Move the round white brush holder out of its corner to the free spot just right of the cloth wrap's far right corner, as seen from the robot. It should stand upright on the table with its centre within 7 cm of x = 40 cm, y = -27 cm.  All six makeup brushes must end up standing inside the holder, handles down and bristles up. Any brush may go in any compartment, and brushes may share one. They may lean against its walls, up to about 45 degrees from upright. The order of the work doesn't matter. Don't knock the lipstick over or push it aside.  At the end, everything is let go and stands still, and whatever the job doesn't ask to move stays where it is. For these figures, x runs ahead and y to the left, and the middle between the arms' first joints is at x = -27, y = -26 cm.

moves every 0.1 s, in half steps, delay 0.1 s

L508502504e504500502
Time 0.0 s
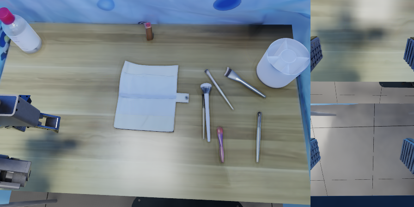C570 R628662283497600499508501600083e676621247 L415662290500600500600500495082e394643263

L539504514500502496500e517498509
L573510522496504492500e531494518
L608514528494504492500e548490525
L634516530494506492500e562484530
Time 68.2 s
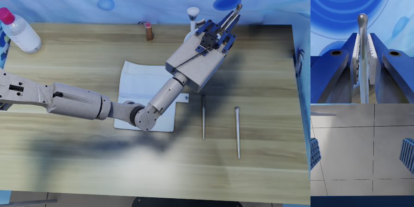C570 R628662283497600499508501600082e676621247 L541629351565493576576502435008e426593290

L498510502516504493493
L498510502e496518496
L498506500e494508498
L498502500
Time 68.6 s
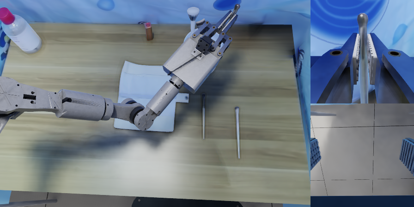C570 R628662283497600499508501600082e676621247 L541629351566485574575504434008e426600289

L500502502
L500504502
hold
hold
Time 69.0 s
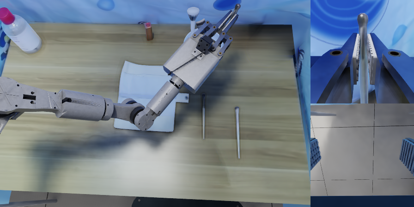C570 R628662283497600499508501600082e676621247 L540630351566485574575505434008e426600289

L498510500
L496518498
L496526500500500504493
L500530502498500504493
L500528502496498504493
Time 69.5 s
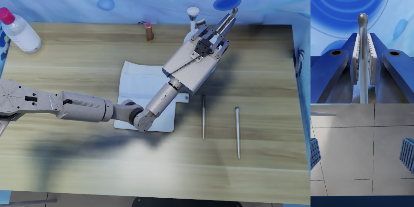C570 R628662283497600499508501600082e676621247 L540633352566486574575506434008e426602288

L500520500
L500520500498500502493e494520494
L500526502498500504493e492522494
L498530502498500504493
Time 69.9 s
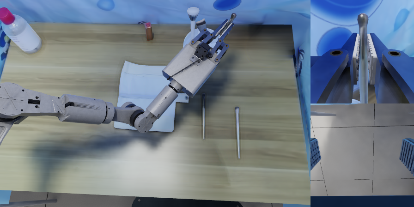C570 R628662283497600499508501600082e676621247 L540639352566490575575507435008e426604288

L500520500
L500520502498500504493
L500526502496500504493
L500530502496500504493
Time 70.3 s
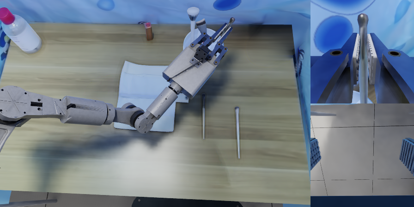C570 R628662283497600499508501600082e676621247 L540643352566492575575508434008e426606287

L500520502
L500520500498500502493
L500526502498500504493
L500528502498498504493
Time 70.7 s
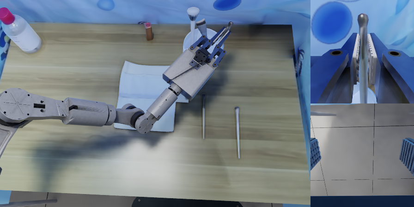C570 R628662283497600499508501600082e676621247 L540648352566495575575508434008e427608287

L502520500e498518494
L502522500498500504493e494518494
L500526502496500504493
L498526502496500504493
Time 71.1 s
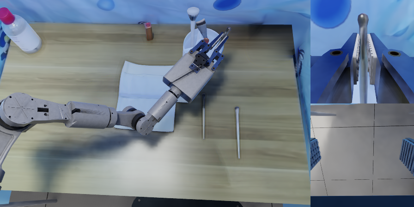C570 R628662283497600499508501600082e676621247 L540654353566498575575510435008e427611286

L500520500
L500514500
L500514502498500502493
L500508500498500502521
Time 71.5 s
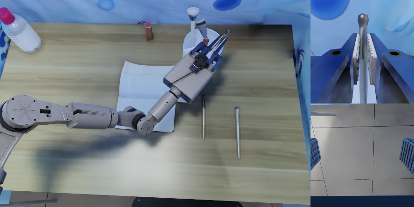C570 R628662283497600499508501600082e676621247 L540657353566500575575510435008e428612285

L500500500500500500521
L500500500500500500519
L500500500500500500506
hold
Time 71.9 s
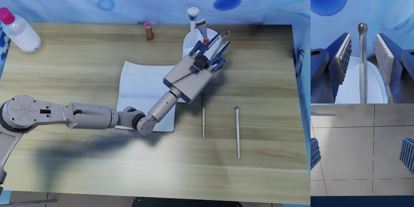C570 R628662283497600499508501600082e676621247 L540658353566501575575510434027e427612285

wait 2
L489488487
L476478473
L476480473492496502523
L481482479482492505523
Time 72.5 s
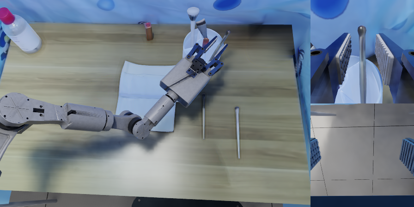C570 R628662283497600499508501600082e676621247 L537657349565503576575510435030e424610286

L489480479474488507517
L493480476469486510500
L503480476469488510500
L507480478466486508500
